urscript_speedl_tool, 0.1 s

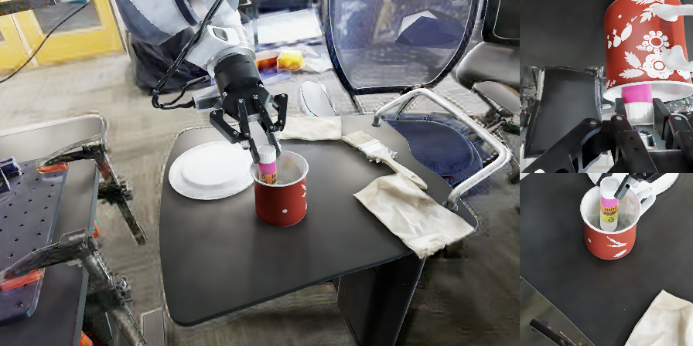R -15 315 455, 28 57 -77, 94 -1 33, 29. Camera 431, -5 62 78, 100 8 0

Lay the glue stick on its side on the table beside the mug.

speedl(in_tool([-0.005, 0.000, -0.002, 0.02, 0.02, -0.03]), a=5)
rq_move(255)
